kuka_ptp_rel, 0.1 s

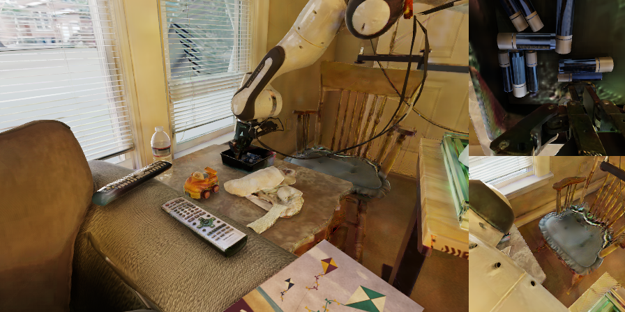R joints 13 74 -19 -75 37 156 -14, 737 -48 25, 21 -3 -98, 16 99 0, 13. Camera 218 799 460, 49 -77 -40, -84 -54 1

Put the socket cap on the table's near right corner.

PTP_REL {A1 0.61, A2 -2.74, A3 -0.18, A4 -3.07, A5 0.13, A6 0.19, A7 -0.57}
GRIP(0.0)
